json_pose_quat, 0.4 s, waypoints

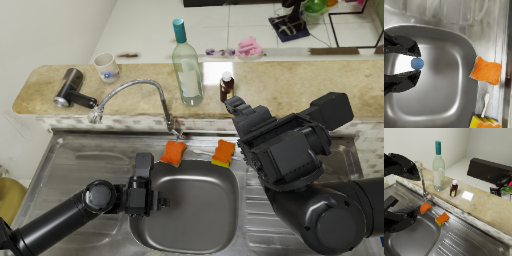R 489 10 566, 71 26 -65, -53 -40 -74, 55. L 460 261 150, 34 0 -94, 4 -100 1, 30. Camera 97 10 1067, 59 15 -80, 10 -99 -11
{"right": {"position": [0.489, 0.010, 0.566], "rotation": [0.317, -0.793, 0.445, -0.270], "gripper": 0.055}, "left": {"position": [0.460, 0.261, 0.150], "rotation": [0.003, 0.985, 0.019, 0.171], "gripper": 0.030}}

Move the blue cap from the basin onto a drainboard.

{"left": {"position": [0.461, 0.460, 0.148], "rotation": [-0.039, 0.954, 0.245, 0.166], "gripper": 0.000}}
